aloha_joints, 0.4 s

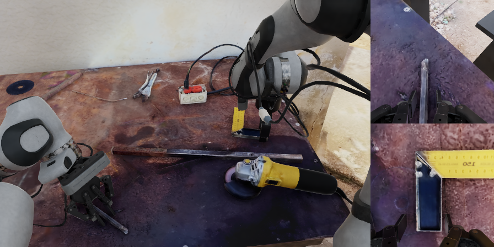R joints 19 24 -16 -129 11 150 -79, 533 -274 18, -2 -1 -100, 96 -28 -1, 62. L joints -90 -41 108 -158 30 137 115, 271 218 17, -37 -41 -84, -76 65 2, 34. Camera -173 31 710, 75 -5 -66, -9 -100 -3
[-1.564, -0.707, 1.877, -2.750, 0.524, 2.388, 2.002, 0.38, 0.323, 0.413, -0.278, -2.256, 0.185, 2.616, -1.379, 0.69]

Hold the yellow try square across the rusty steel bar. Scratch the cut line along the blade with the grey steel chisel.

[-1.577, -0.730, 1.896, -2.738, 0.523, 2.387, 2.016, 0.38, 0.315, 0.422, -0.266, -2.248, 0.204, 2.636, -1.393, 0.69]
